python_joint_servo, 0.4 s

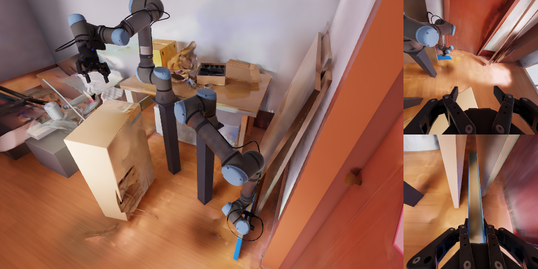R joints -181 -202 -70 -15 120 -119, -4 -638 166, 53 23 -81, 39 -92 -1, 36. L joints 111 -82 -111 -53 121 278, -471 33 1133, -14 -63 -76, -91 -21 35, 88. Camera -721 -981 1541, 53 58 -62, 74 -67 0
right.servo_j([-3.160, -3.518, -1.224, -0.258, 2.096, -2.075])
right.gripper.move(0.036)
left.servo_j([1.945, -1.428, -1.931, -0.929, 2.112, 4.858])
left.gripper.move(0.088)

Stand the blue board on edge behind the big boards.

right.servo_j([-3.159, -3.527, -1.211, -0.262, 2.096, -2.075])
right.gripper.move(0.000)
